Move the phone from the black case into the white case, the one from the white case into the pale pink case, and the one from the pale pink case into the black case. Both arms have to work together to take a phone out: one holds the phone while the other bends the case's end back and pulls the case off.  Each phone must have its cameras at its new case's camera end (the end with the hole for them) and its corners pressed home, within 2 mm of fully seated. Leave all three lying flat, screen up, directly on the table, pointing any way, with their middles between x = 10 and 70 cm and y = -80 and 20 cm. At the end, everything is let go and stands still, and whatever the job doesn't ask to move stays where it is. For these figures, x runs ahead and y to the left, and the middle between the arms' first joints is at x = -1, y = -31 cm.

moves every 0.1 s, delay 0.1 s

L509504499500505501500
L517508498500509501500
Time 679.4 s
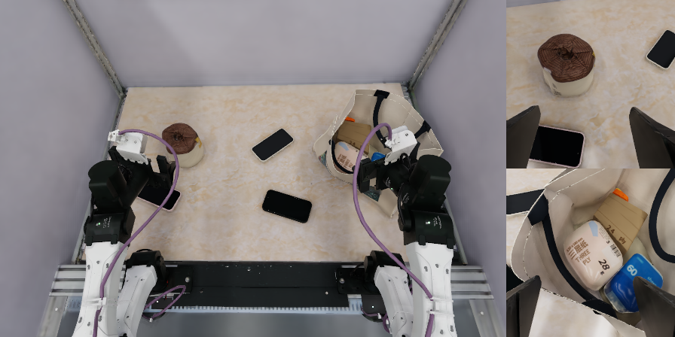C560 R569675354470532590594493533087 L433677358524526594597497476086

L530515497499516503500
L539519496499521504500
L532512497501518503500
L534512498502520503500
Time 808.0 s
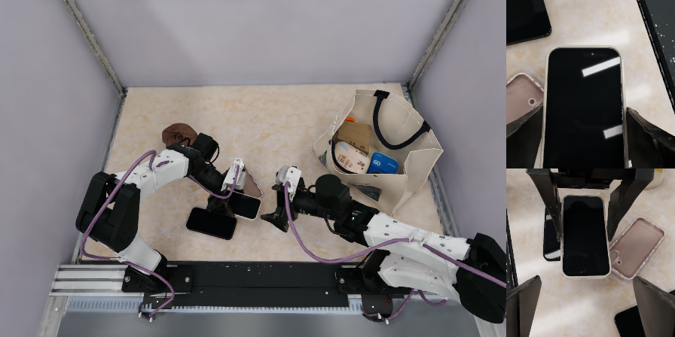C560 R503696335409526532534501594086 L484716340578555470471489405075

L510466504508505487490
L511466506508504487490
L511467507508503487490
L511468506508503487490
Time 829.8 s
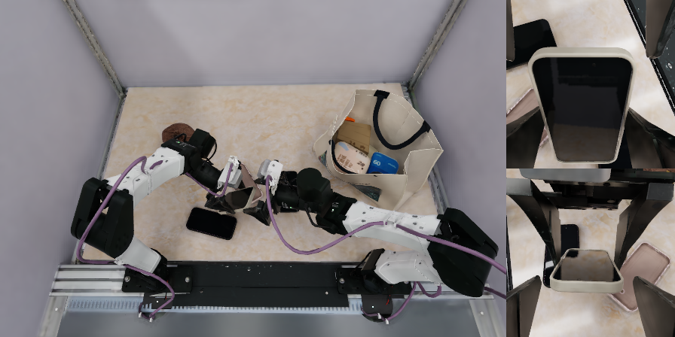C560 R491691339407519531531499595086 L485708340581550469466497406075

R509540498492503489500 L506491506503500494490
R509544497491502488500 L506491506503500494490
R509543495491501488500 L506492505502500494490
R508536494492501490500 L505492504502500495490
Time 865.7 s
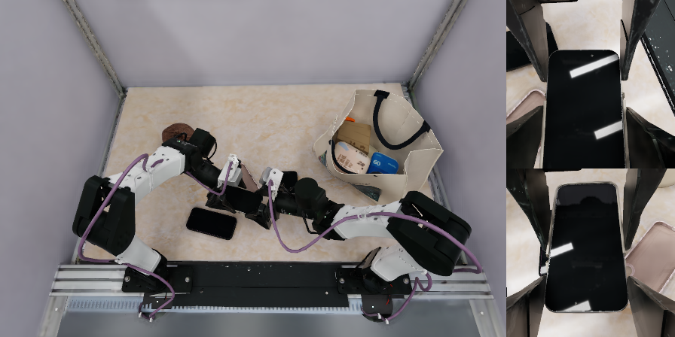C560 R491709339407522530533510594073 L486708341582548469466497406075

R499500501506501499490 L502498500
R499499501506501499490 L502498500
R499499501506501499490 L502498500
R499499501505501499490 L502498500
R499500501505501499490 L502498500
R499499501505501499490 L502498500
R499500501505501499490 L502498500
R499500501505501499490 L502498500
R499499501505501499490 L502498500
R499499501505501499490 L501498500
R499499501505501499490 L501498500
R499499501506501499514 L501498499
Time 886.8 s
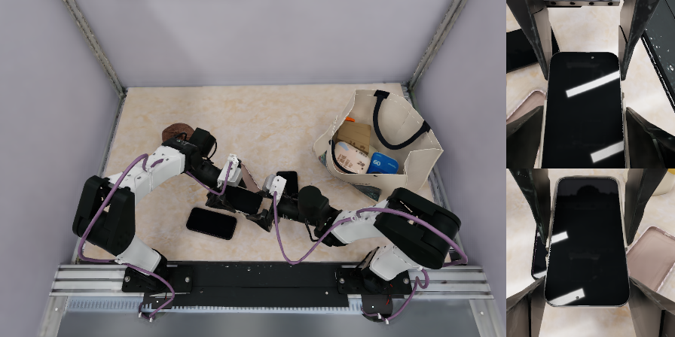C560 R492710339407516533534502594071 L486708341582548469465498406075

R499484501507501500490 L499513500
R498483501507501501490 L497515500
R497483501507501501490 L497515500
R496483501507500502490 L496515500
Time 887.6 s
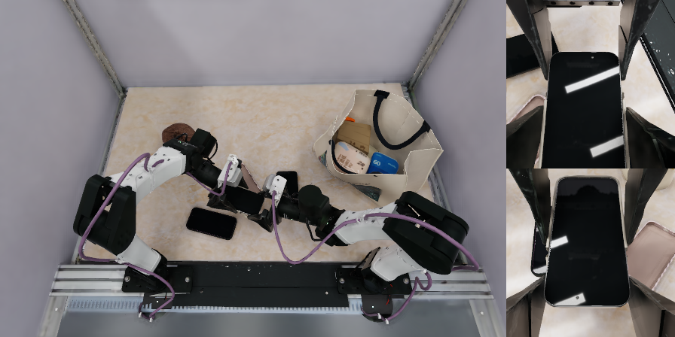C560 R493710339408519534535502594071 L487708341583545468465499406075

R495482502507500504490 L495512501
R494481502507500505490 L495511501500499503490
R494480503507499505490 L495509500500499504490
R494480503507499506490 L495508500499499504490
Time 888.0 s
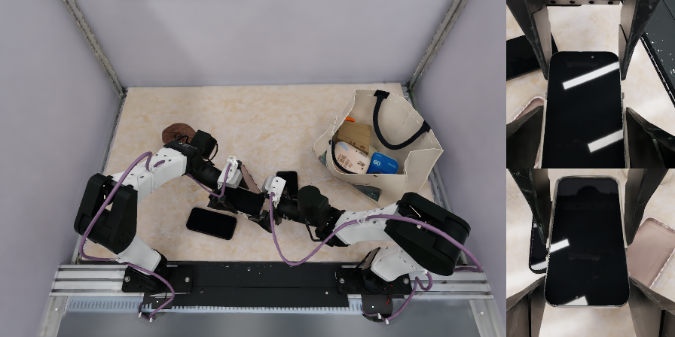C560 R493711339409522535536500593071 L487709341584544468464500407075

R494479503506499506490 L495507500499499504490
R494480502506499507490 L495507499499499504490
R494480502505499507490 L495507499498499504490
R494480502505499507490 L495507499498499504490
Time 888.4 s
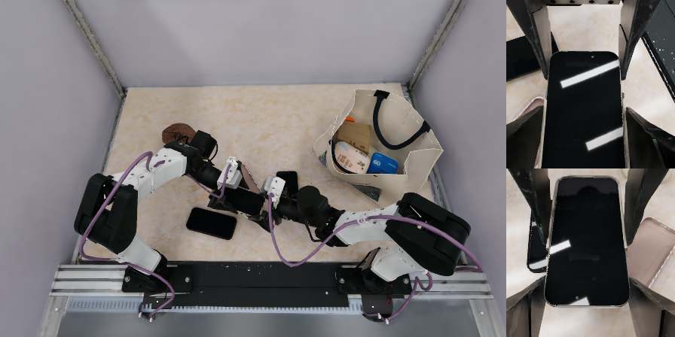C560 R493711339409522535536499593071 L487709341584544468464501407075

R495481502505499507490 L496506499498499504490
R495481503505499507490 L496506499498499504490
R495481502505499506490 L496506499498499504490
R495481502505499506490 L496506499498499504490
R495482502505499506490 L496506499499499504490
R495482502504499506490 L496505499499499504490
R495482503504499506490 L496505500499499504490
R495482502504499506490 L497505500499499503490
R495483502504499506490 L497505500500499503490
R496486502503500505490 L498503500
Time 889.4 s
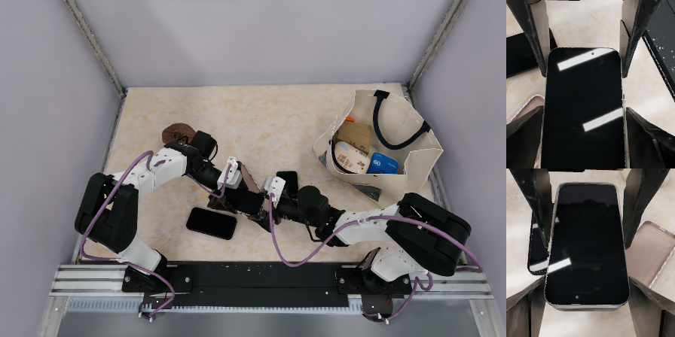C560 R492708339408518535535498594071 L486711341583546468464500407075

R501504501 L502497497
R506522499495501493490 L503495497
R506524499495501493490 L503495497
R506523500495501493490 L502496498
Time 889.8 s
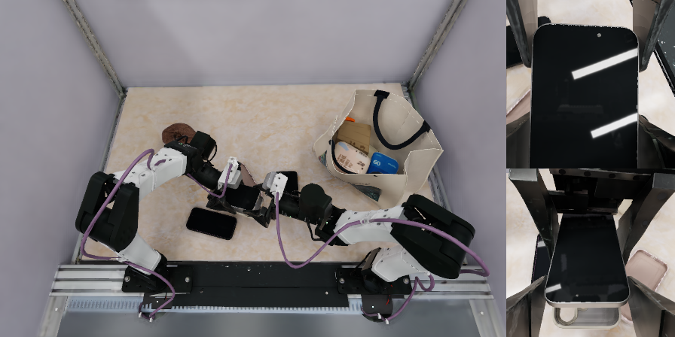C560 R490701340407508535534495594071 L485712341582548469466498406075

R506523499495501493490 L502496498
R506522500495502494490 L502495498
R506521500496502494490 L502495499
R506520500496502494490 L502495500
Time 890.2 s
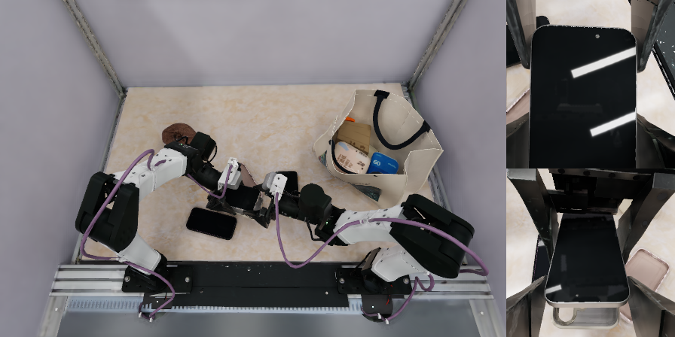C560 R490702339406509534534496594071 L485712341582548469465498406075

R506517499496501495490 L501496500
R506516498496501495490 L501497500
R505516498497501495490 L501497500
R504515497497500495490 L501497501
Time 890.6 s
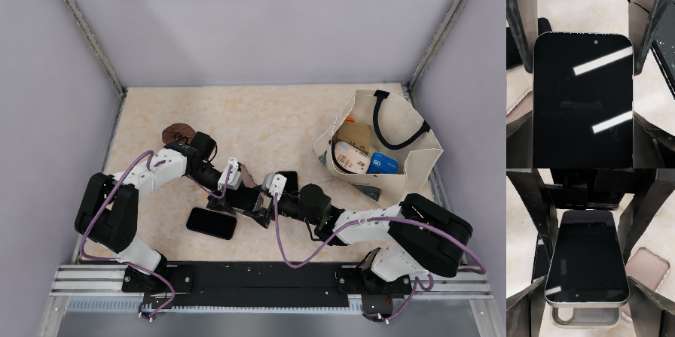C560 R490703339407510534534496594071 L486712341582547469465499406075

R504513498497501496490 L501498501
R502509499498500497490 L501498501
R501506499 L501498501
R502506500 L501498500
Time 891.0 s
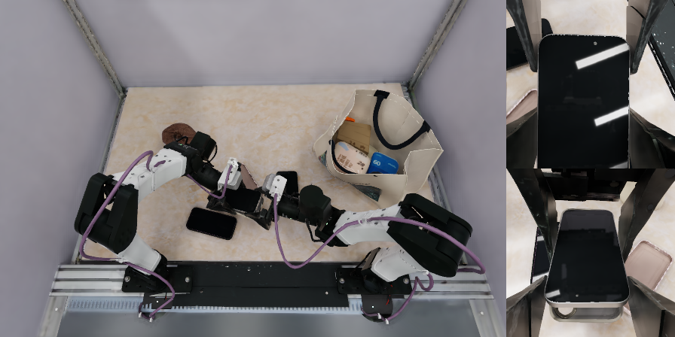C560 R491704339407512534534496594071 L486712341582547469465499406075

R512505495 L491498504
R523504490 L481498508
R534504486 L473497511
R537503486 L469498513
R531500487 L472500508
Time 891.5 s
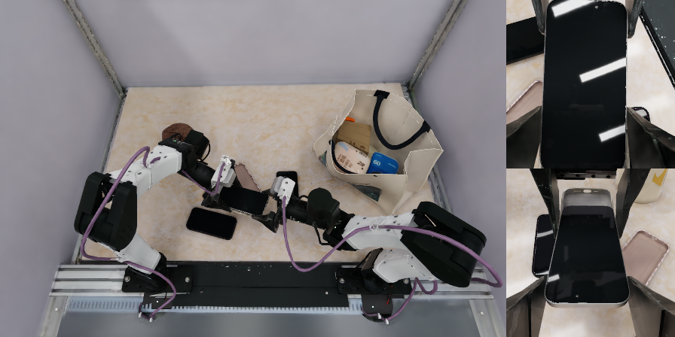C560 R498705337408513536536497593071 L481710343584546470466501406075

R524500487 L473504505498502503490
R516500489 L478505503499502504490
R513499492 L480506504499502504490
R511498493 L483506503499502504490
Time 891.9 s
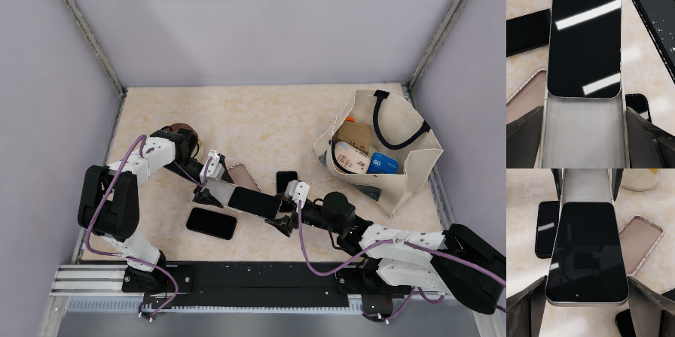C560 R505705334408515536536498593071 L476709345585543470466501406075

R511498493 L483506503499502505490
R510498493 L483506503499501505490
R510498494 L481508504499501506490
R511500494 L478510505499500507490
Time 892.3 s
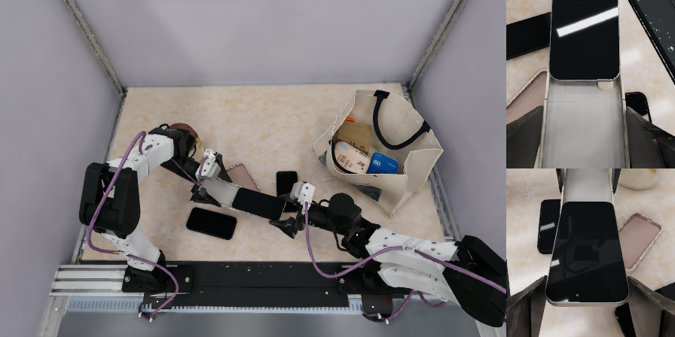C560 R508704333408514535535498593071 L475707345586540468464503407075

R512502494 L476513507499500509490
R508503495 L479513505499501509490
R503499496 L486510501498502508490
R499495497 L491508497497503506490
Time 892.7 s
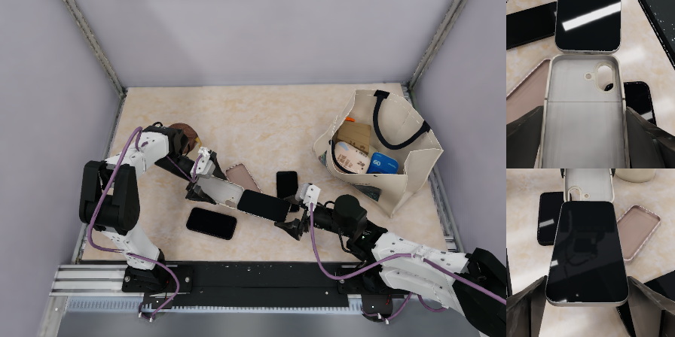C560 R512706332408516536536499593071 L471709348586543471466503406075

R498493498503498502490 L492507496497502505490
R496485500505498504490 L492508496496502505490
R495479502507498506490 L492508497496502506490
R495479503507499506490 L493507497497502505490
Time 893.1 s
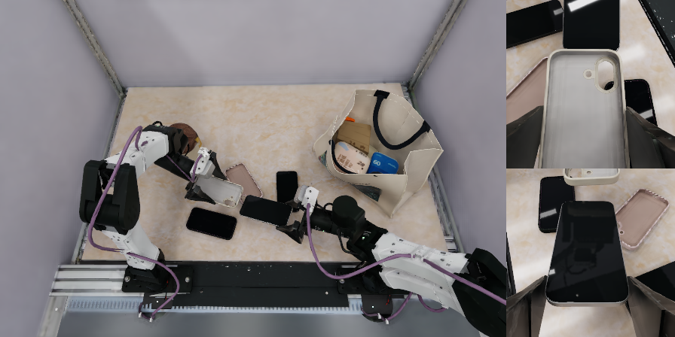C560 R513710331409522535536501593071 L470709348585543470465503406075

R495479503506499506490 L495506497498502504490
R495480503506499506490 L496503497499501503490
R496483504505500505490 L498502499
R497487503503500504490
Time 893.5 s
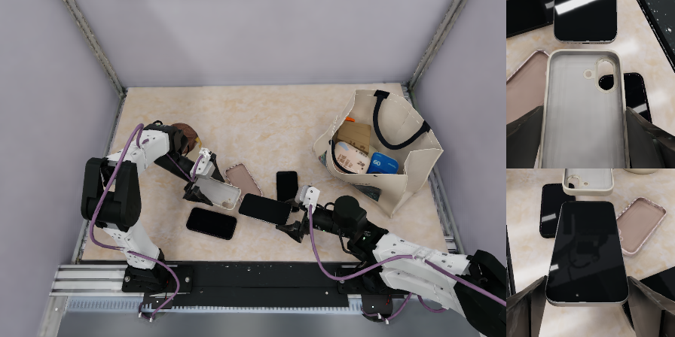C560 R512707331408518535535499594071 L469710347583546468464499407075

R498492502
R499495502
R499496501
R499498501
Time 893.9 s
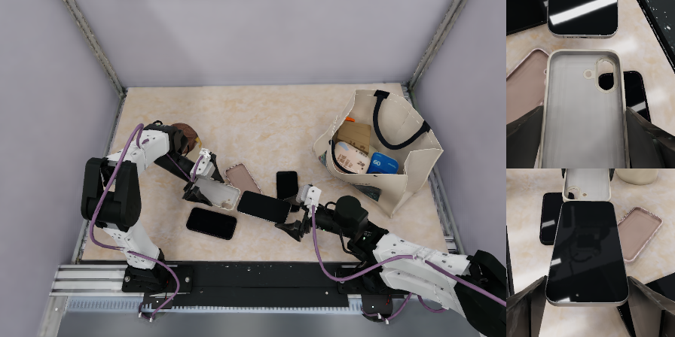C560 R512705331407515535535497594071 L468710347582546467464499407075

hold
hold
hold
hold
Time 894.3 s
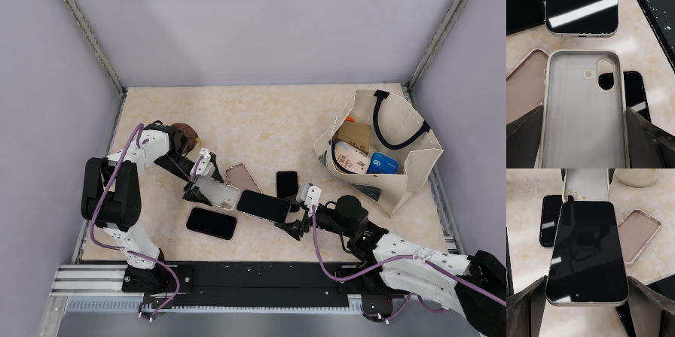C560 R512704331407514535535497594071 L468710347582546467464499407075

hold
R498503503499504499490 L495492503500495499490
R496505505498507498490 L489484506500491499490
R493508510497513498490 L480474510500484499490
R491510514496518498490 L475463511501479499490
R495508515497518499490 L482466506501483498490
R496506520498522499490 L482466505500482497490
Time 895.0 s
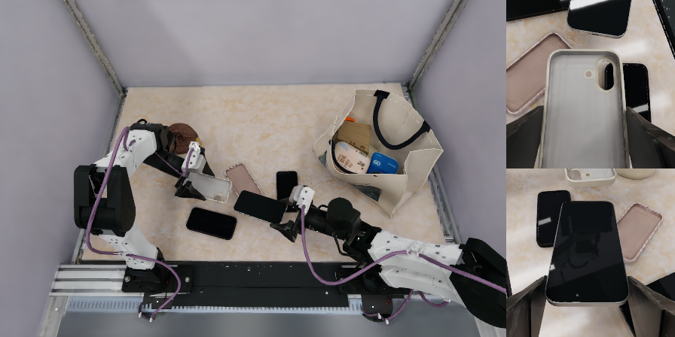C560 R508708332410519540541498591071 L461706351586548481478500402075

R496503524499525500490 L481469505498480496490
R492504525498528500490 L475469507497475496490
R492506526498530499490 L472468508499472496490
R495506527498531500490 L474472508500473495490
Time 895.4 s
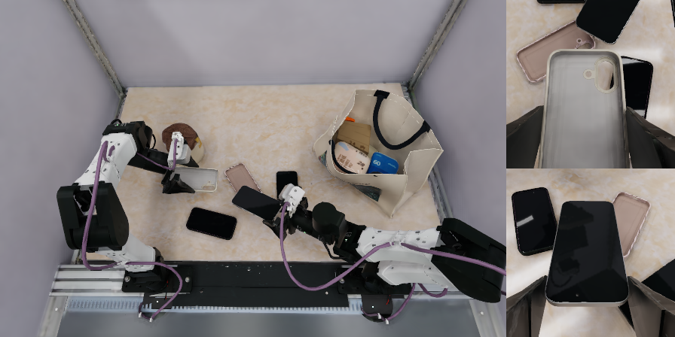C560 R505711335419524554556499583071 L453698354587549500500500400075

R497505528498532500490 L475479508500473495490
R499506527498532500490 L475488508499473494490
R499507524498531500490 L475493508500473494490
R502515519498526500490 L475494509501473494490
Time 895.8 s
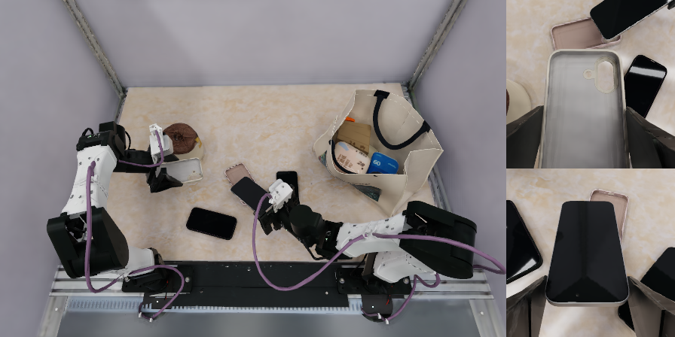C560 R500713342435527571574499567071 L442692356583549525529501404075

R506523514499522499490 L474494511502474495490
R511521509499516498490 L473495512503474496490
R511513505500511499490 L472496513504474496490
R509501504501507501490 L470498513504473497490
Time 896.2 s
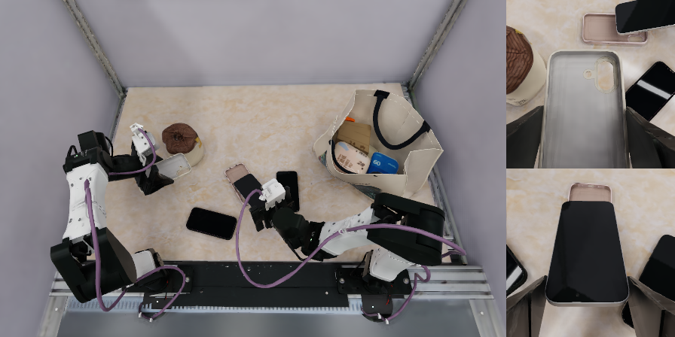C560 R499719345448530580584499554071 L434691358574547548554499416075

R507499503501506501490 L468497514504473499490
R507501502501505500490 L465497515503472500490
R507502501501505499490 L463498515503472501490
R506502500501504499490 L462499514503471501490
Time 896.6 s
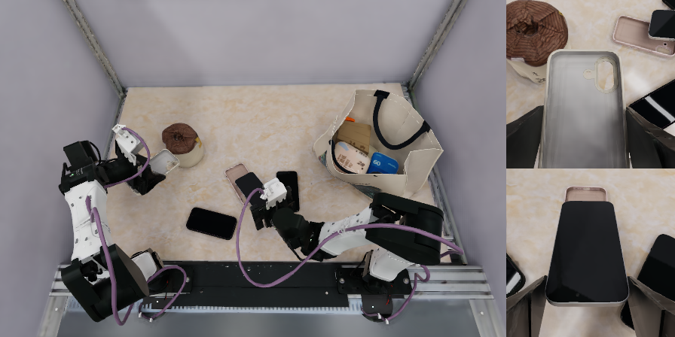C560 R499718346450528582586500552071 L425691360560545566574498433075

R505503499 L461499514503470502490
R504504499 L461498514503470502490
R503505500 L459497515504469502490
R503505499 L457499515504469502490
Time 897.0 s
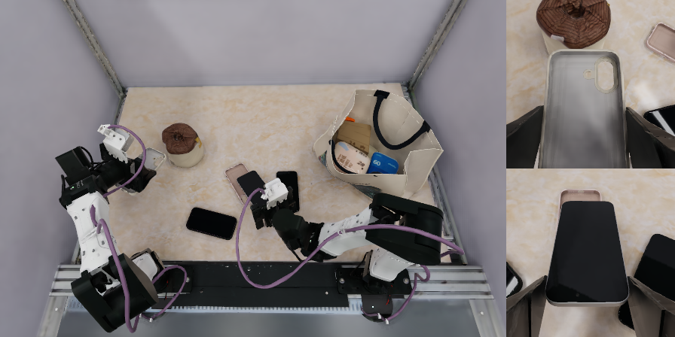C560 R500717346453527584587500549071 L416692362541545579589497455075

R502505499 L456500516504468503490
R502505498 L457509519505471504490
R502504499 L458517522505473504490
R502504499 L463520522506478504490
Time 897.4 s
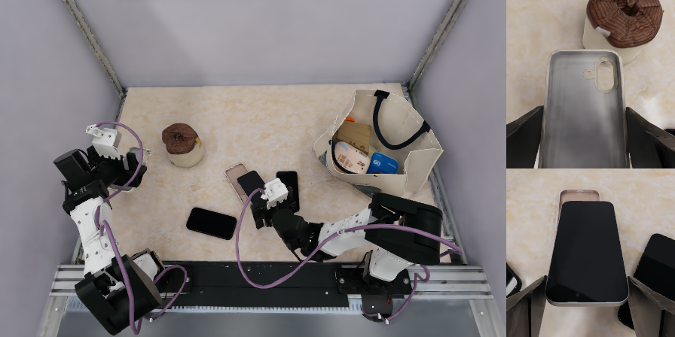C560 R500718346453527584587500549071 L406695364519547586598496480075

R502504499 L469525524506483505490
R502503499 L474525525508488506490
R501502499 L478526527509491507490
L482515524509493507490
